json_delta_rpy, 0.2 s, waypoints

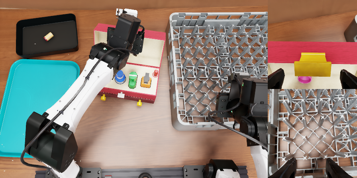R 237 -265 215, 55 -3 -83, -6 -100 0, 32. L 468 44 235, 74 -12 -66, -17 -98 -1, 65. Camera 32 36 907, 33 -1 -94, -2 -100 1

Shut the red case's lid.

{"right": {"position": {"x": 0.6, "y": 0.9, "z": 0.4}, "rotation": {"roll": 0.0, "pitch": -0.3, "yaw": 0.9}, "grip": 0.37}, "left": {"position": {"x": 10.0, "y": -0.2, "z": -8.0}, "rotation": {"roll": 0.0, "pitch": -0.3, "yaw": 0.0}, "grip": 0.75}}
